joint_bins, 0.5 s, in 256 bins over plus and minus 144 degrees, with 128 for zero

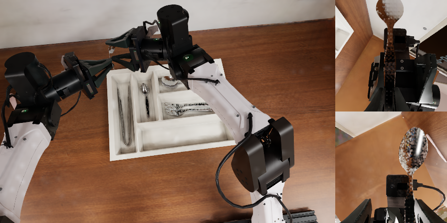R joints 23 130 113 -4 -52 98, 513 109 268, 23 95 -21, -45 -9 -89, 43. L joints 1 101 72 8 58 -98, 475 123 268, 52 -83 -19, 48 10 87, 9. Camera 162 9 756, 32 -5 -95, -11 -99 1

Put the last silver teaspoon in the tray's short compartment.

128 128 128 128 128 128 118 128 128 128 128 128 128 0
